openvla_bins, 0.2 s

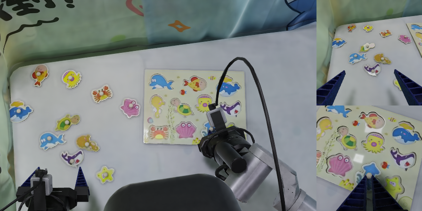R 154 72 1129, -20 -31 93, 93 -35 8, 11. L -252 165 1008, -1 -66 75, 100 0 2, 103. Camera 1134, 0 -25 -97

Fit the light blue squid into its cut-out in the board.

128 129 129 131 126 126 0 128 128 128 128 128 128 255
